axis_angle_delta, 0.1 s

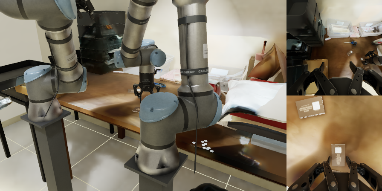R 378 -26 14, 0 0 -100, 42 -91 0, 60. L 378 360 419, 47 -1 -88, -3 -100 0, 88. Camera -543 -601 520, 77 50 -40, 54 -84 0

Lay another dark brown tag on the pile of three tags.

right position: -0.1 -0.1 -0.4; rotation: -0.79 0.59 0.17 0.3; gripper: 6.0
